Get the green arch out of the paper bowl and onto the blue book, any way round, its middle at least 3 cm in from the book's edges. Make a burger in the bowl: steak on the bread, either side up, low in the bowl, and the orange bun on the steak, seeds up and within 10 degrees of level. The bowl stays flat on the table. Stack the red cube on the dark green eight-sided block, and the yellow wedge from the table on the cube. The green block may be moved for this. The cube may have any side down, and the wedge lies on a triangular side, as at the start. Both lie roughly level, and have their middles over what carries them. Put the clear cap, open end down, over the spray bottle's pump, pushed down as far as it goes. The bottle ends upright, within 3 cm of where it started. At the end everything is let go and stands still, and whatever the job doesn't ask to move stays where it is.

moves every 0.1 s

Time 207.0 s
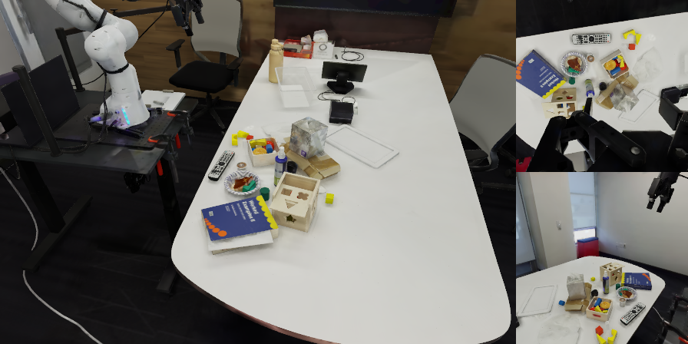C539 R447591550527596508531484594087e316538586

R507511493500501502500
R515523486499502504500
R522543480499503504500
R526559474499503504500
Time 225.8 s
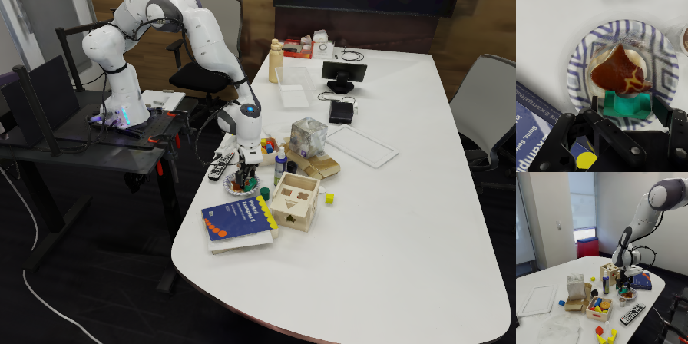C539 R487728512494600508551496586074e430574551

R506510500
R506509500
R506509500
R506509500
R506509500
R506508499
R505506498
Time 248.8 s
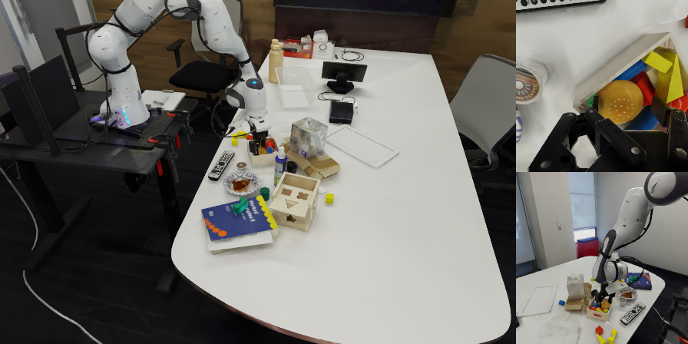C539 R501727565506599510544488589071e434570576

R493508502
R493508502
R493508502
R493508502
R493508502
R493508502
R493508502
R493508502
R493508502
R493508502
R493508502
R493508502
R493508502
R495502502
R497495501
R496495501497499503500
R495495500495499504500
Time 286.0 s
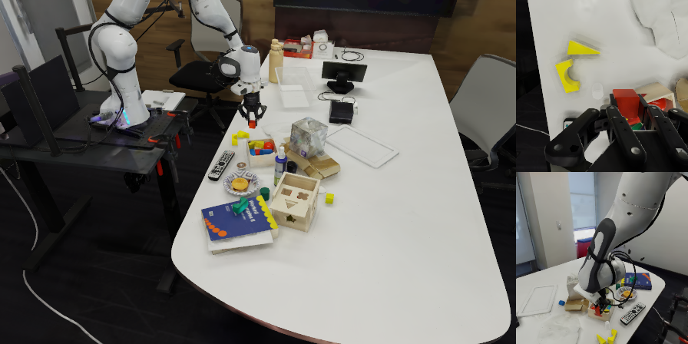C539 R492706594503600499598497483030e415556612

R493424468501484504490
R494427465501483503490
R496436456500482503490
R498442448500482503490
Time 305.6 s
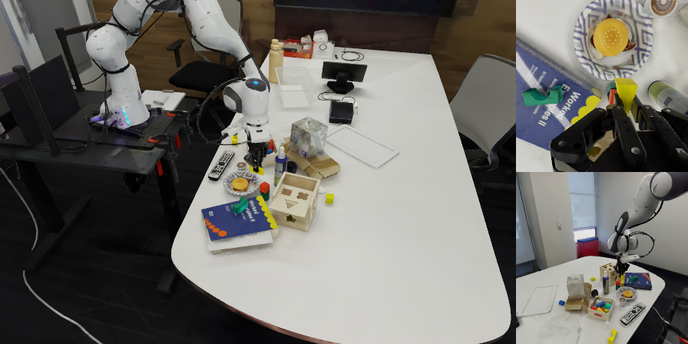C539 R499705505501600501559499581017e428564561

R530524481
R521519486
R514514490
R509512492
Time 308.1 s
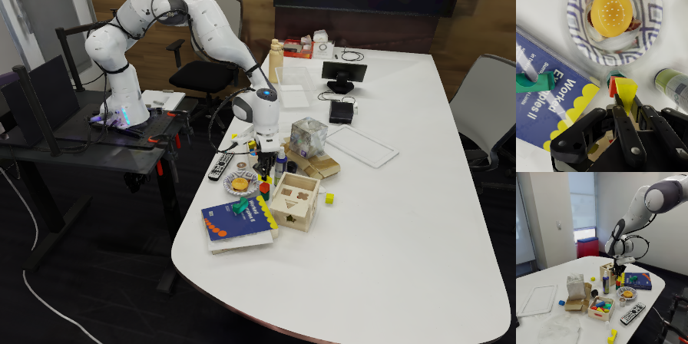C539 R505712501499600500559500581017e432574558

R501512498
R502512497
R503511497
R504509496
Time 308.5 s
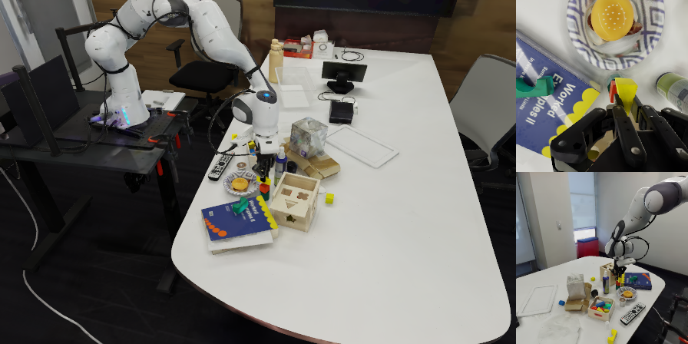C539 R504714502498600500559501581017e433574558

R505507495
R506505495
R506505495
R505505496
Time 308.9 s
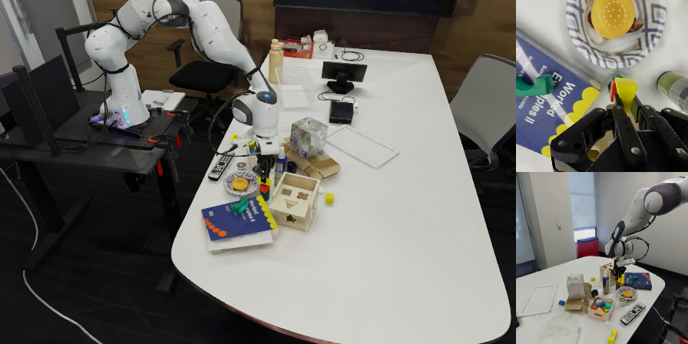C539 R505714501499600500559501581017e433575557

R503504497
R502502499
hold
hold
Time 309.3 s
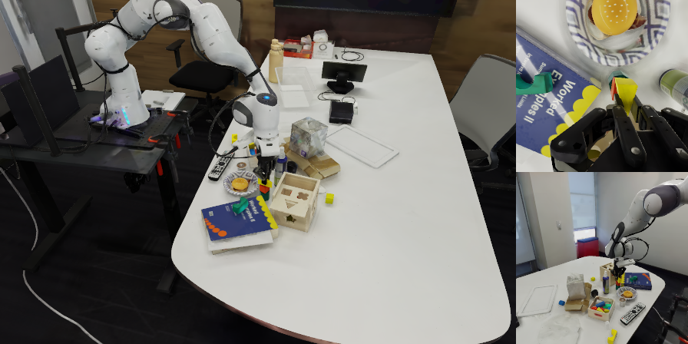C539 R505715500499600499559501581017e433576557

hold
hold
hold
hold
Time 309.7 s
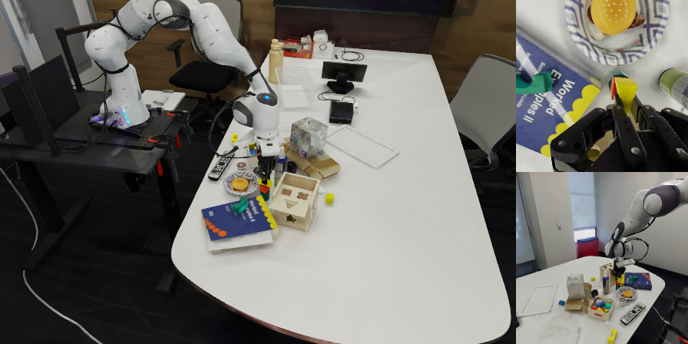C539 R506715500500600499559501580017e433576557

R499499501501501500517
R499499501501500500517
R499485501500500500517
R499470501500500501516
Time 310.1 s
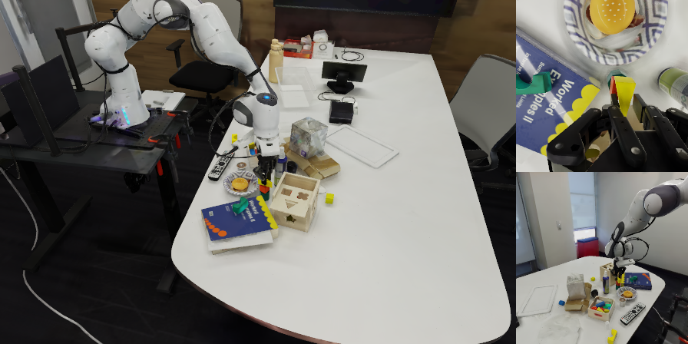C539 R506714500500600500560500580030e433575557

R497452505500500501507
R493439511
R486429522501502503500
R479424532501502504500
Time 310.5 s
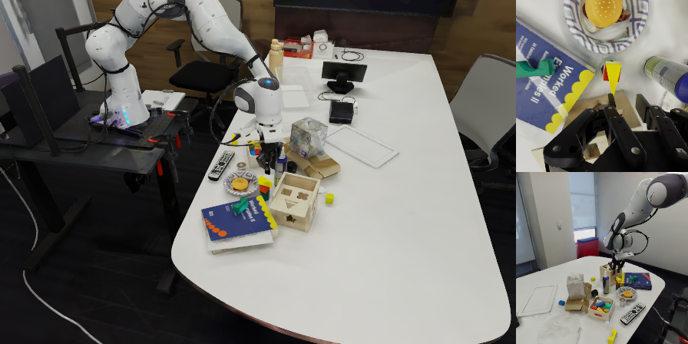C539 R510699501503600500560499580034e429567560

R472437549501503504500
R466452562500503504500
R461479573500503504500
R459499576500503504500
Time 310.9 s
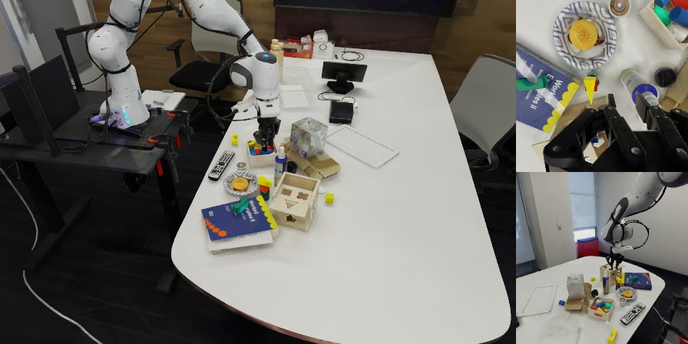C539 R506686518502600501563498578034e423554569

R460515573499503503500
R462523569498503503500
R465526567498503502512
R469526567499503501512
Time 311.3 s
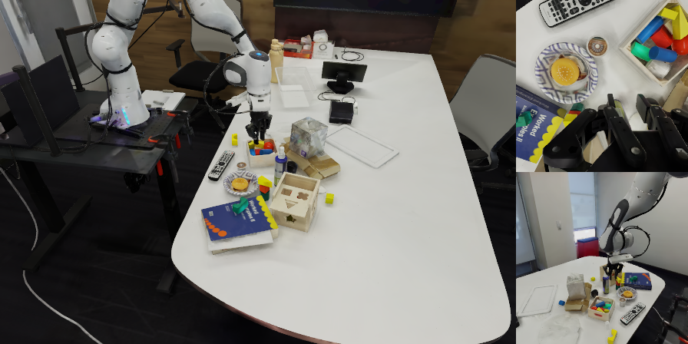C539 R498694540499600500564500577040e420551578

R471525567499504500510
R472524566499504500500
R473524565499504500500
R474526565499504500500e499501522
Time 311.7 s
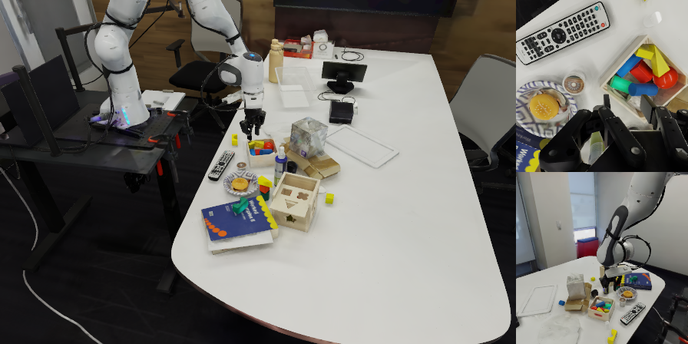C539 R492703561499600501566500575045e421551586

R475529563499503500500e502506523
R475532561499503500500
R477535555499503500500
R479537551498503500500
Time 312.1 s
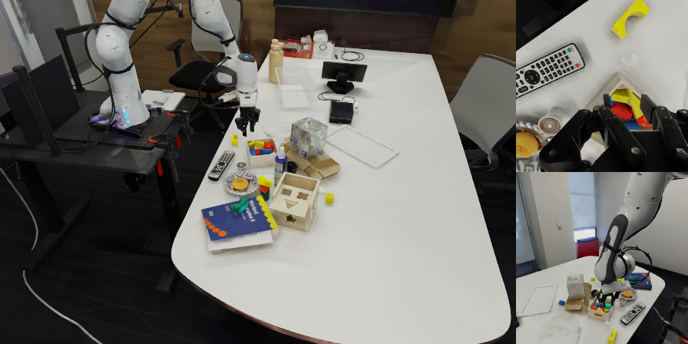C539 R487712581500600501568499573045e422554592

R483535539498503500500
R486532528498503500500
R491525515498503500500
R495519507
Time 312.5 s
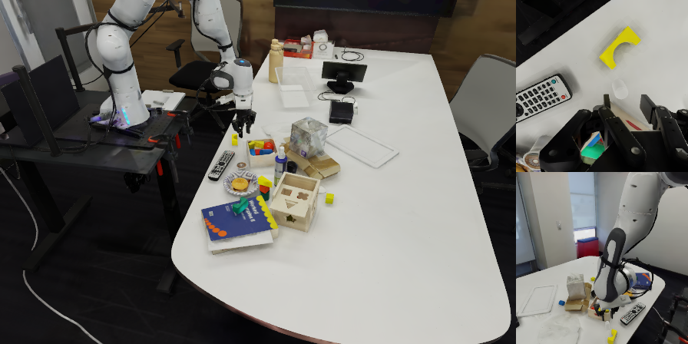C539 R482721591499600500569500572045e425559598

R500511501
R501506500
R502503499
R501502500
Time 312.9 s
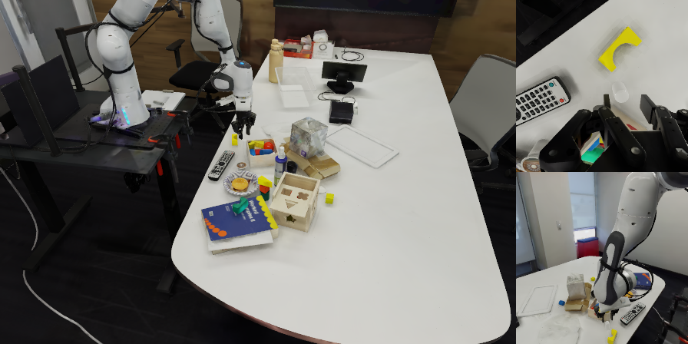C539 R482722591499600500570500572045e426561598

R500502499
R499502499
R499502499
R500502499
hold
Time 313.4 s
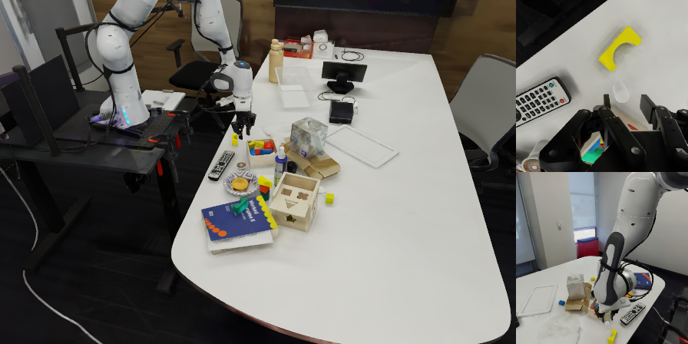C539 R482723591500600500570501571045e426561598

hold
hold
hold
hold
hold
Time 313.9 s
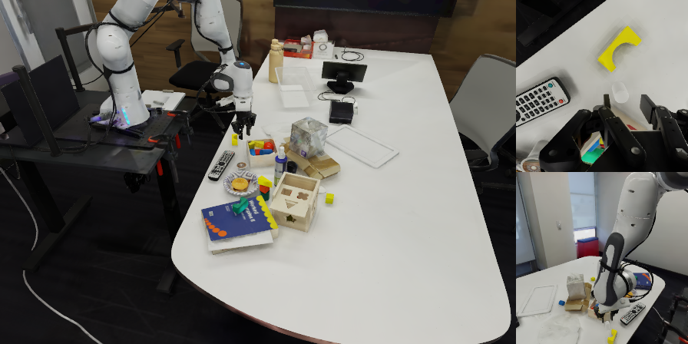C539 R482723591500600499570501571045e426562599

hold
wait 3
R500508501
R501515501
R502519501
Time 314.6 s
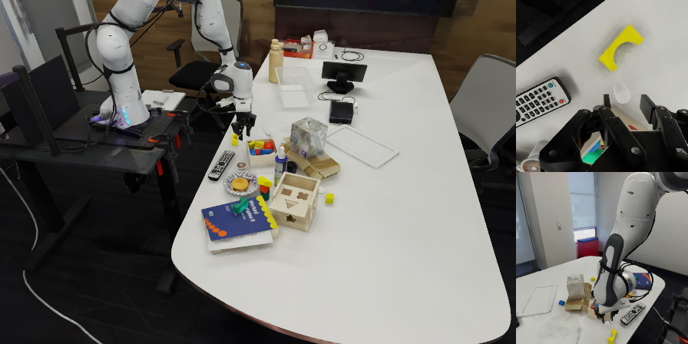C539 R482725591499600499570501571045e427563599

R502519501
R502518502
R502515503
R502513503
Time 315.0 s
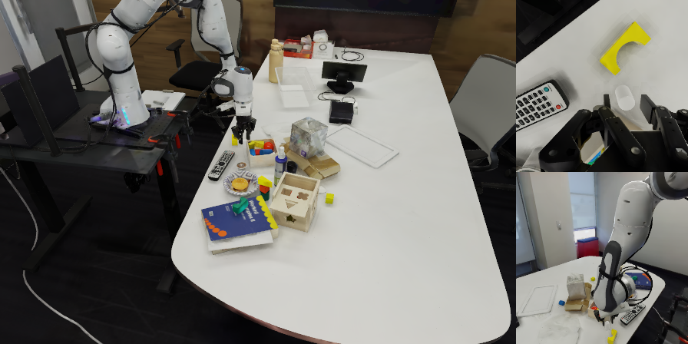C539 R482729591499600498570502571045e429567600

R502511502
R502508502
R501508501
R500507501
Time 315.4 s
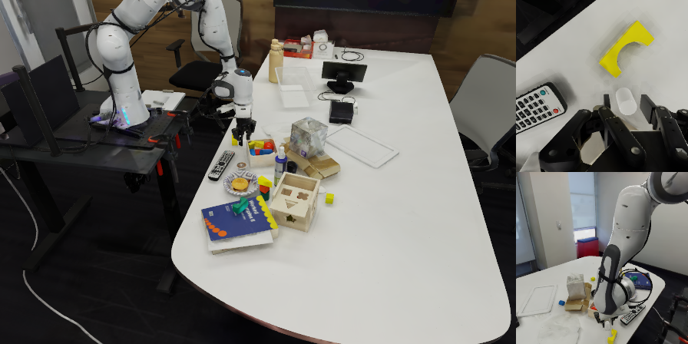C539 R482732591499600497570502571045e430569600

R500506502
R501504502
R501502502
R502501502
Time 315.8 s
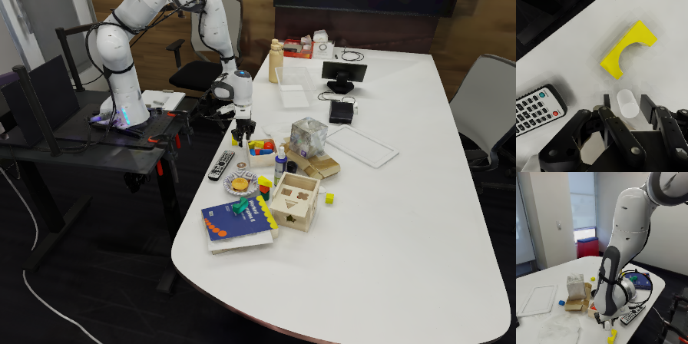C539 R482733590499600497571502571045e431570600

R501500502
R501500502
hold
hold
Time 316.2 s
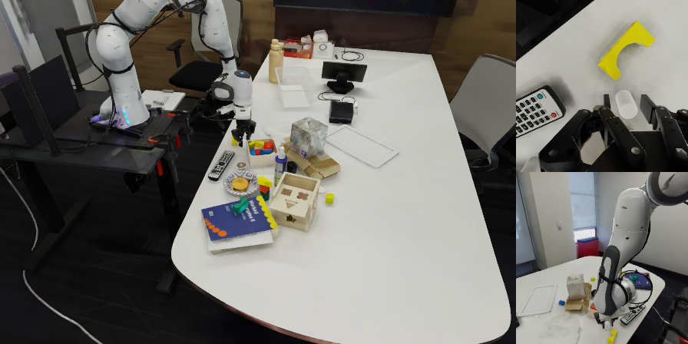C539 R482733591500600499571501571045e431570598

hold
hold
hold
hold
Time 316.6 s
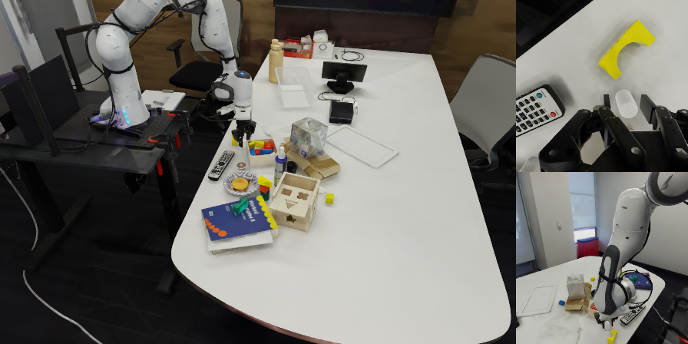C539 R482733591500600500570501571045e432570597

hold
hold
hold
R500499500500500500460
R500499500500500500460
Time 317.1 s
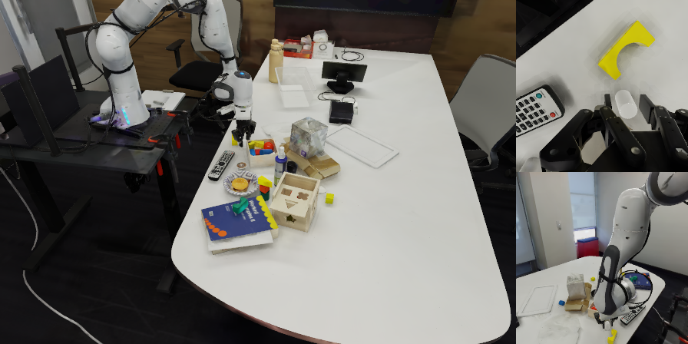C539 R482733591500600500570501571038e432570597

R500499500500500500460
R500499500500500500466
R500499500500500500474
R500499500500500500474
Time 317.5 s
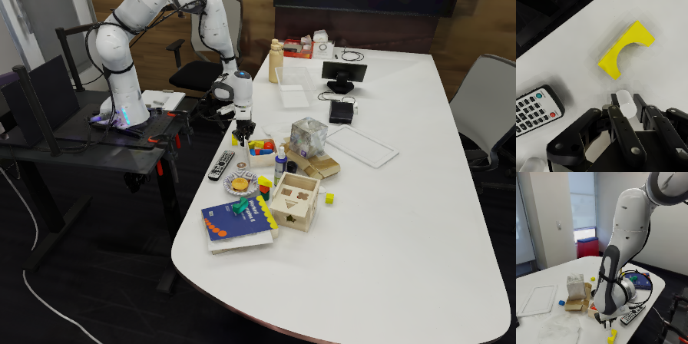C539 R482733591500600500570500571026e431570597

R500499500500500500474
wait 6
R499487500
R499473500
R499459498
R496449496499499502490
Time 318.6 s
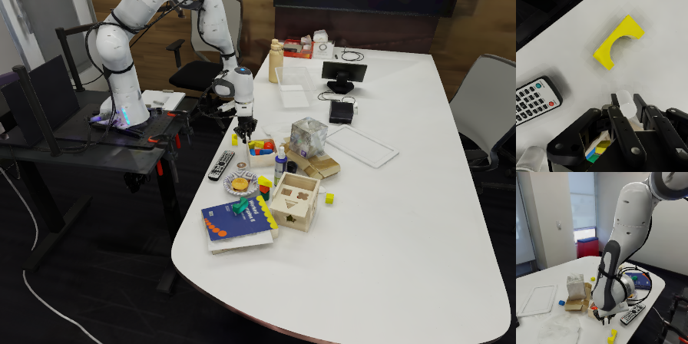C539 R485727591502600499570499571026e429566598

R495438492497497505490
R496430488495495506490
R497425485494494507490
R496424484493495507490
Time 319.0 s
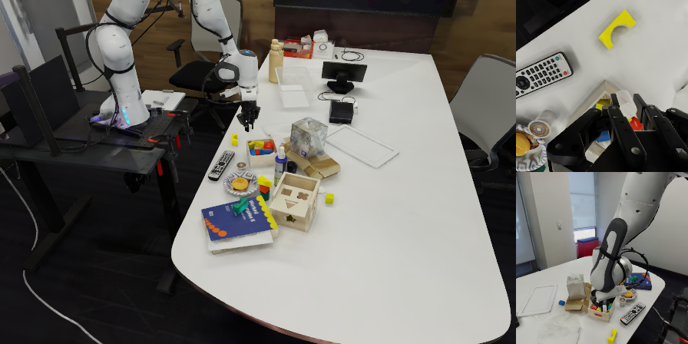C539 R489708587499600495565504576026e419553601

R496424482493495507490
R496426481493495507490
R497427479492495507490
R499428477492496507490
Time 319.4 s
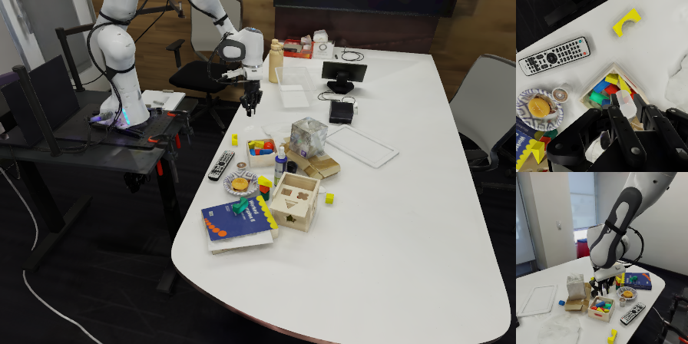C539 R491686582495599489559512580026e407543599

R506432471491495507490
R514435465491495507490
R522444455490495506490
R528451447489494506490
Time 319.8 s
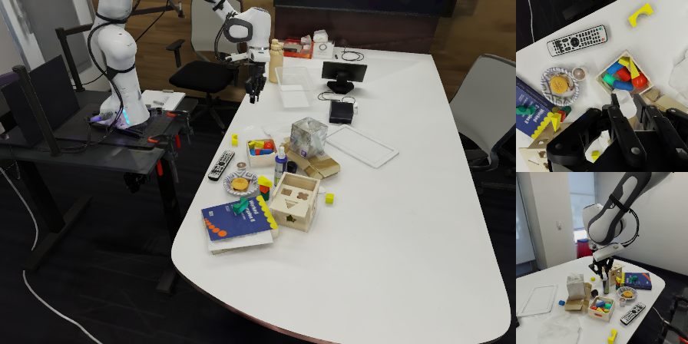C539 R495667573492598483554519582026e401537595

R533464440488493507490
R537474434488493507490
R541487429488493507490
R543497426487493508490
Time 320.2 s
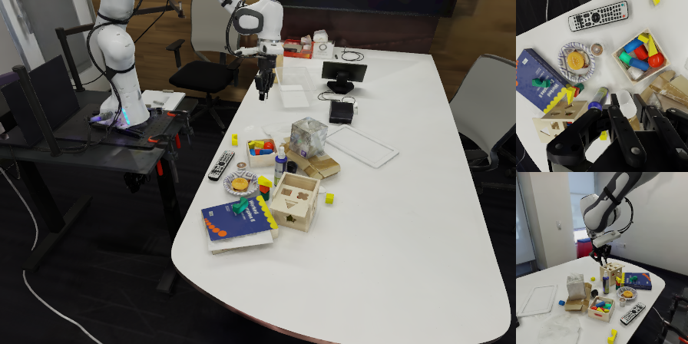C539 R505657557490597477547525585026e406540593

R544511427486493509490
R544522430486492509490e557550496
R540541442486491509490e557556496
R534555451486491509490
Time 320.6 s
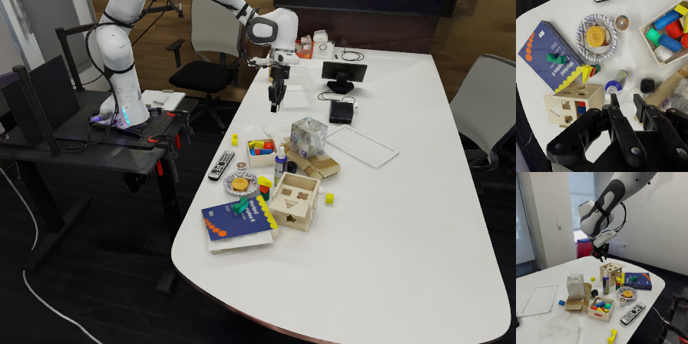C539 R515663539487594467539535585026e418550592

R527560462487492508490
R525560469488493506490
R521549476491494504490
R517538480493496503490
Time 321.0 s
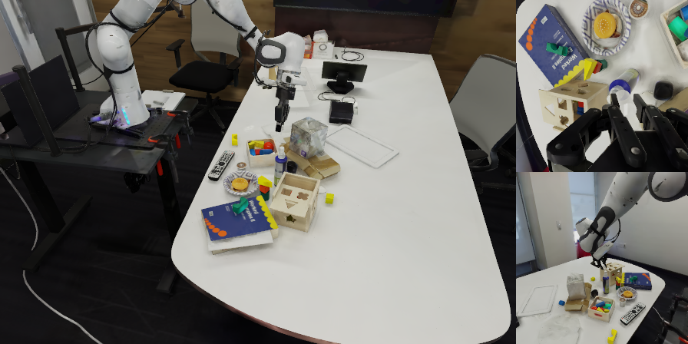C539 R519680533484590460532544584026e429563592

R514525484495497501490
R511517487496498500490
R509511489497498500490
R508508491497499500490
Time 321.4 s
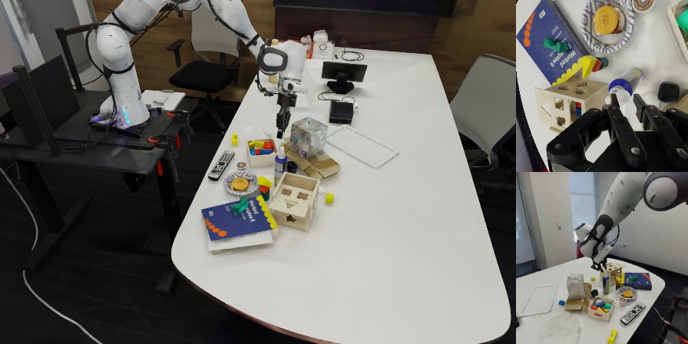C539 R520685531483589458530545584026e431567592

R508506492497499500490
R508505492
R507505493
R506505493
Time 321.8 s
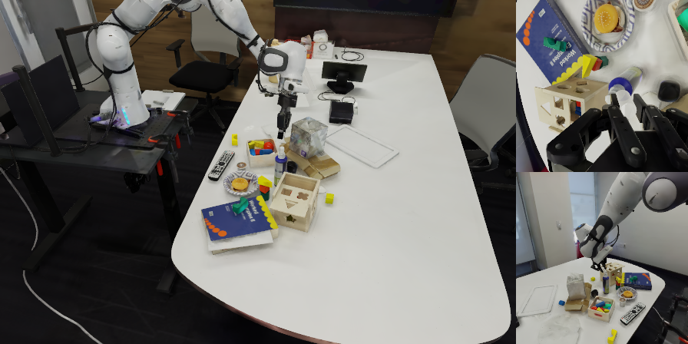C539 R521685530484589457530546584026e432568592

R505505493
R504503495
R503502497
hold
